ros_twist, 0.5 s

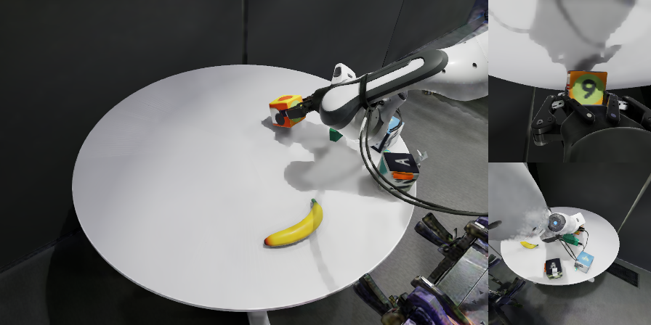R 768 -174 81, 80 12 -58, -12 99 3, 71. Camera 215 473 679, 55 -45 -70, -64 -77 1

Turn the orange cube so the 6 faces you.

twist: {linear: {x: -0.025, y: 0.000, z: -0.042}, angular: {x: -0.01, y: 0.00, z: -0.01}}
gripper: {position: 0.084}
